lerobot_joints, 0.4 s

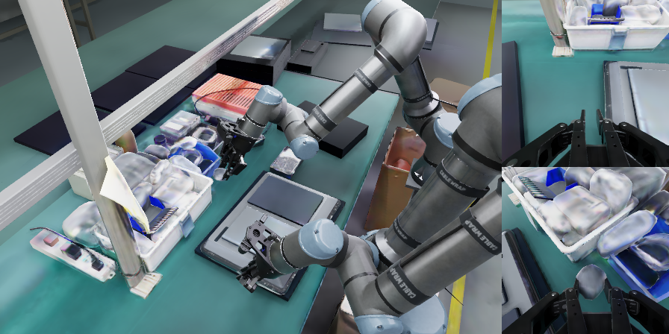R joints -51 -123 -103 -12 96 -10, 633 23 75, 35 42 -84, 77 -64 0, 43. L joints -54 -71 -162 -6 70 30, 383 349 94, 59 0 -81, 0 -100 0, 22. Camera 108 835 936, 35 -67 -66, -89 -45 -1
{"right_j1.pos": -51.4, "right_j2.pos": -122.8, "right_j3.pos": -103.5, "right_j4.pos": -11.5, "right_j5.pos": 96.3, "right_j6.pos": -9.8, "right_grip.pos": 49, "left_j1.pos": -53.9, "left_j2.pos": -71.4, "left_j3.pos": -162.3, "left_j4.pos": -6.1, "left_j5.pos": 69.8, "left_j6.pos": 30.3, "left_grip.pos": 25}

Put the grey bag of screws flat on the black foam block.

{"right_j1.pos": -49.9, "right_j2.pos": -106.9, "right_j3.pos": -114.3, "right_j4.pos": -16.3, "right_j5.pos": 95.5, "right_j6.pos": -8.6, "right_grip.pos": 3, "left_j1.pos": -53.9, "left_j2.pos": -71.4, "left_j3.pos": -162.3, "left_j4.pos": -6.1, "left_j5.pos": 69.8, "left_j6.pos": 30.3, "left_grip.pos": 26}
